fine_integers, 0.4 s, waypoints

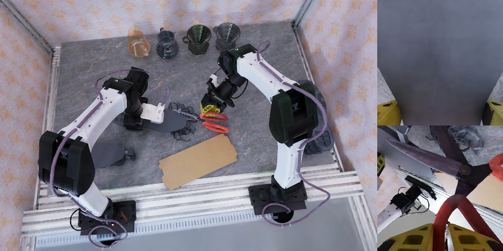R 294 -79 141, -42 68 -61, -33 -73 -60, 10. L 322 162 85, 5 1 -100, -98 20 -5, 65. Camera -4 3 878, 33 -2 -94, -11 -99 -2
29411,-7863,14075,-23065,1991,6802,1019,32157,16203,8460,-19640,23955,-367,6537

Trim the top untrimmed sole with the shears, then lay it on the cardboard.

29327,-7498,14609,-22862,1917,6721,0,31202,14904,8260,-19769,24445,124,2508
